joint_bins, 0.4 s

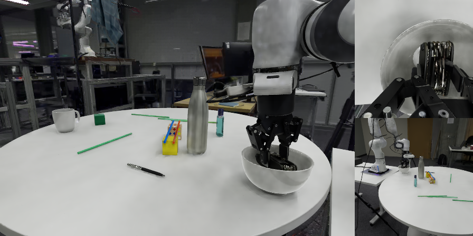R joints 1 -9 23 -169 1 155 -121, 279 103 75, -7 -9 -99, -59 -80 11, 46. Camera 196 605 285, 57 -78 -24, -81 -59 0

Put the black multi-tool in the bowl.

125 142 124 129 104 139 145 15
